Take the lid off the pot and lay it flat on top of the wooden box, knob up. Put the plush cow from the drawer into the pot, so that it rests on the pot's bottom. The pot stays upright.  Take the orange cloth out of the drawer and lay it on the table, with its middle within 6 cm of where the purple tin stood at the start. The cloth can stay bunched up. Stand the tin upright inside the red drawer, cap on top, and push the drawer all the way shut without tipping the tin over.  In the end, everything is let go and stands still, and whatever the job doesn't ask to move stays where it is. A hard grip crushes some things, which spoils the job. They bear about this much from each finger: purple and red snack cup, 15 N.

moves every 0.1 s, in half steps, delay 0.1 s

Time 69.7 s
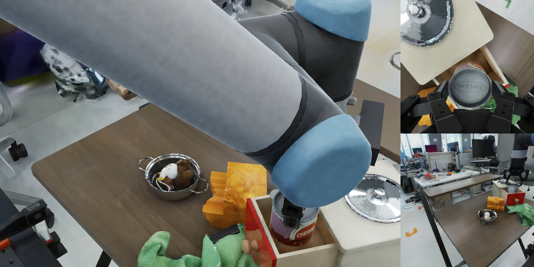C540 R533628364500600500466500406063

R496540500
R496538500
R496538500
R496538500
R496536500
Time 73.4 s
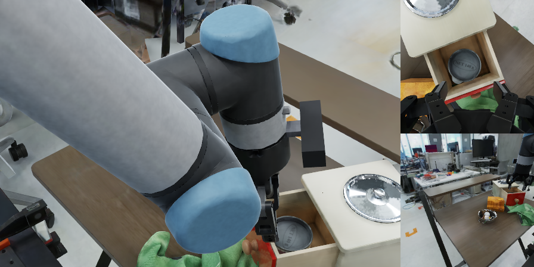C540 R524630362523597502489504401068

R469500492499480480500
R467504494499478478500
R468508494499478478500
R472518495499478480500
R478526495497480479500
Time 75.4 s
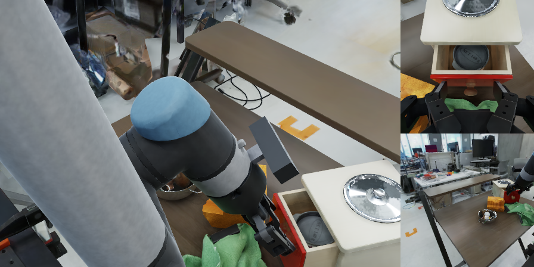C540 R529639364552584512523500403068

R532510504
R530510506
R530512506
R530512504
R532512504
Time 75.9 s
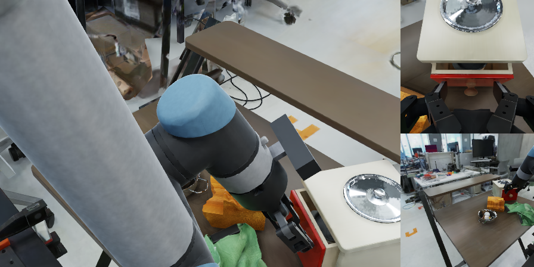C540 R537639366552584512523500403068

R528510503
R524510503
R520510502
R516510502
R512510501
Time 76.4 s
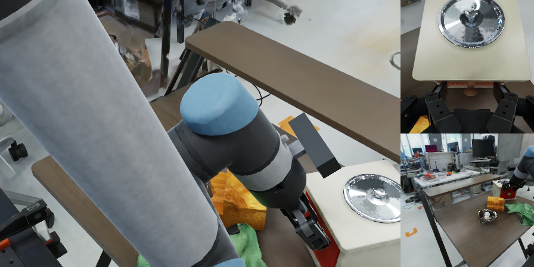C540 R543639367552585512523500403068

R508510499
R504510499
R500510496
R489508495500500502517
R479506491500500502517
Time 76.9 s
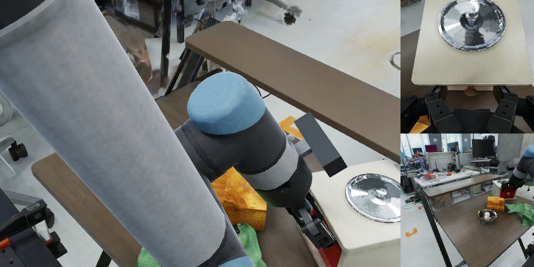C540 R544640367552585512523500403069

R471500492500500500515
R473494493
R475488493
R475484493
R478478495
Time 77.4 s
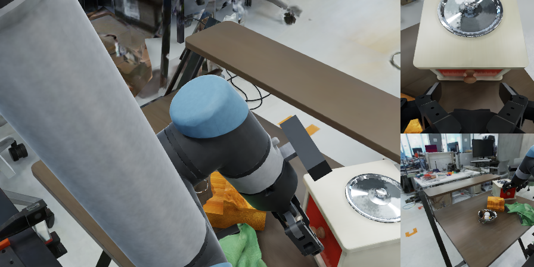C540 R539639366552585512523500403085

R480476496
R484472498
R486472498
R488470499
R490470499
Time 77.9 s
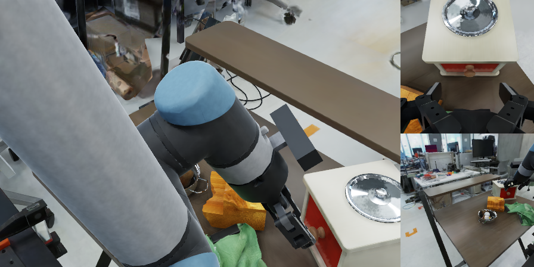C540 R535634365552585512523500403085

R488470499
R490470499
R488472499
R490470499
R492482499
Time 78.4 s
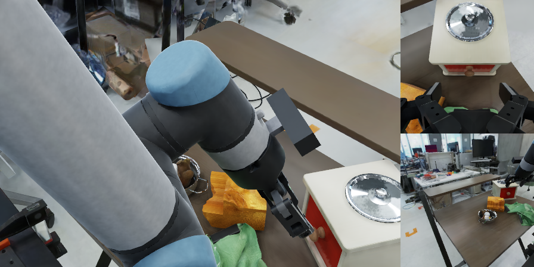C540 R533627364552585512523500403085

R496490500
hold
hold
hold
hold
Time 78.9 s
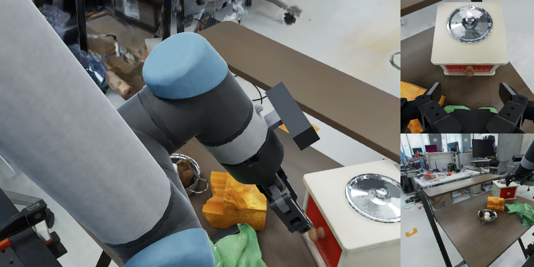C540 R533626364552585512523500403085

hold
hold
hold
hold
hold
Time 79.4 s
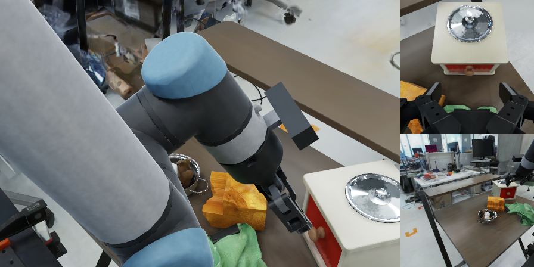C540 R533626364552585512523500403085

hold
hold
hold
hold
hold
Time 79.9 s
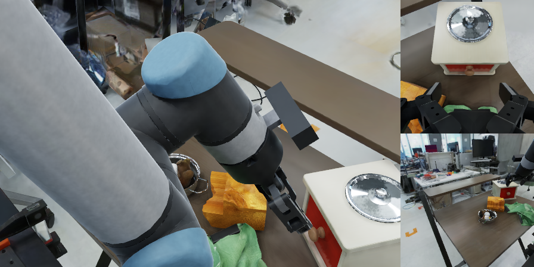C540 R533626364552585512523500403085

done
